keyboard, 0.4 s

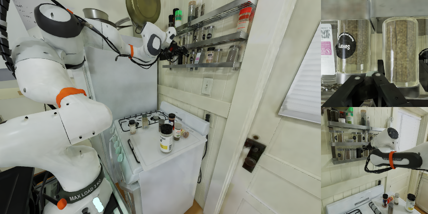R 186 -87 842, 83 36 43, -47 1 89, 44. Camera 500, 0 36 93, 100 -1 0

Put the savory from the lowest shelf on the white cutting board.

> x40
